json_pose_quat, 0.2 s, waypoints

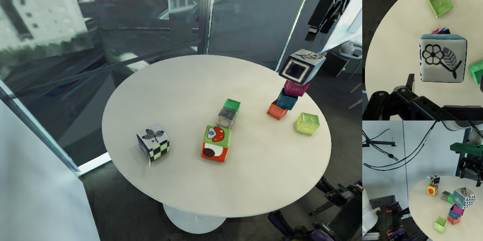R 545 -188 299, 1 -2 -100, -9 100 -2, 87. Camera 316 435 504, 58 -37 -72, -55 -84 -1
{"arm": {"position": [0.545, -0.188, 0.299], "rotation": [0.007, -0.045, 0.999, -0.010], "gripper": 0.087}}

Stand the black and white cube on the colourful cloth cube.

{"arm": {"position": [0.539, -0.187, 0.301], "rotation": [-0.002, -0.060, 0.998, -0.001]}}
